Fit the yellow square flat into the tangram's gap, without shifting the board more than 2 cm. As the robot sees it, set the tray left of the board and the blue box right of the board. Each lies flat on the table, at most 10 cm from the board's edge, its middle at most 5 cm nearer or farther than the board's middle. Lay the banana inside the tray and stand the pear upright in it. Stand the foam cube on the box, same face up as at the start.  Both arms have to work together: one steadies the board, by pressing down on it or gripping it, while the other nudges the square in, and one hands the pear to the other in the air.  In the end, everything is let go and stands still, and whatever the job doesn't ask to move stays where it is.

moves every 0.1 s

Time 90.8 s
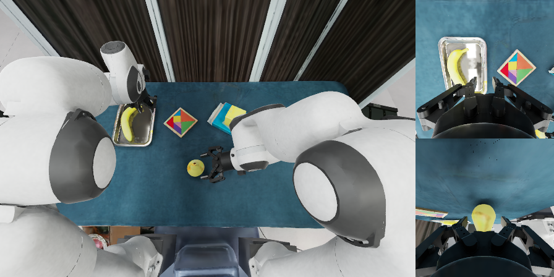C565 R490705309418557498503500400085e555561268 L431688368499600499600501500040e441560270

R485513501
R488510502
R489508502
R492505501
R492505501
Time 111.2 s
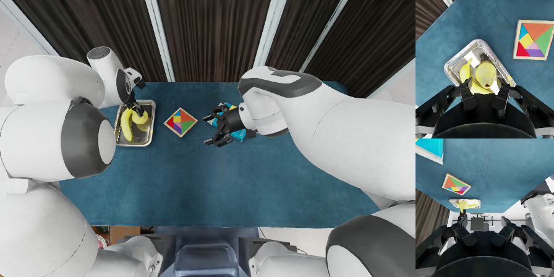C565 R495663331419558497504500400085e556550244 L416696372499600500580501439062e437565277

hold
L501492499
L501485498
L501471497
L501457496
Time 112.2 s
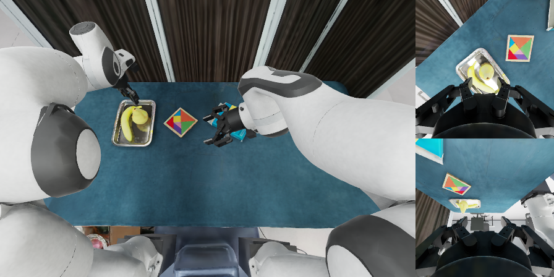C565 R495663331418558497504500400085e556550244 L417675375503600502579499438062e436560269

L497486488497498504500
L497495489497498504500
L496498490497498504500
L497498491498498504500
L496498491498498504500
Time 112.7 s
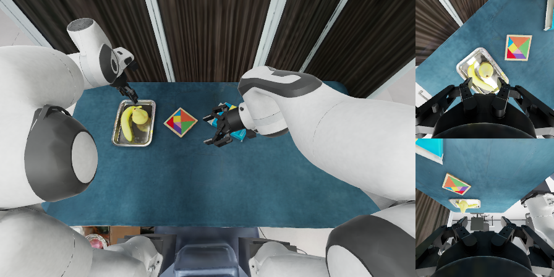C565 R495663331418558497504500400085e556550244 L417674374502600501579499438062e435559268

L498497492498498503500
L499497493
L500497494
L500497496
L500498496
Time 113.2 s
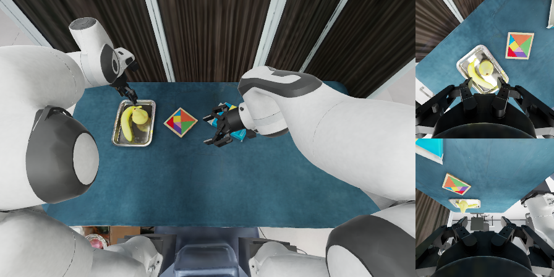C565 R495663331418558497504500400085e556550244 L416673373499600499580500440062e436558268

L500499497
L500500498
hold
hold
hold
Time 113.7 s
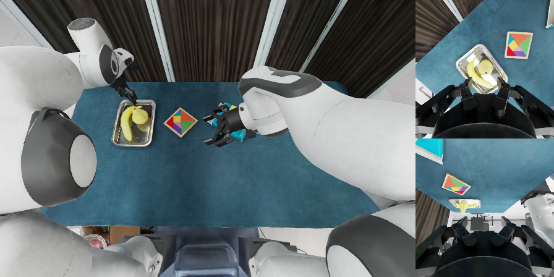C565 R495663331418558497504500400085e556550244 L416673372500600499580500440062e436558267

hold
hold
hold
hold
hold
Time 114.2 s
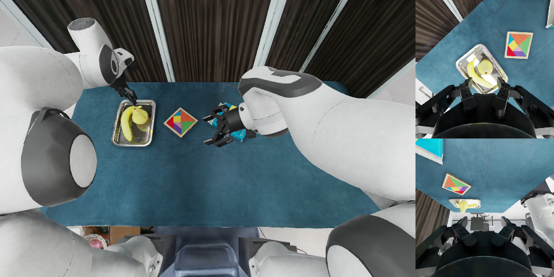C565 R495663331418558497504500400085e556550244 L416673372500600499580500440062e436558267

hold
hold
hold
hold
hold
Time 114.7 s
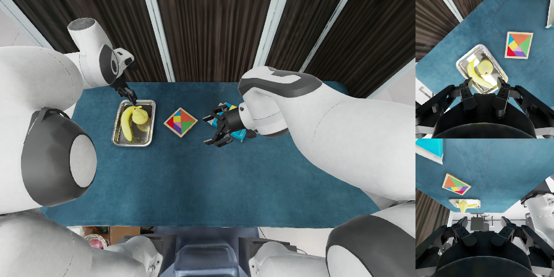C565 R495663331418558497504500400085e556550244 L416673372500600500580500440062e436558267

done
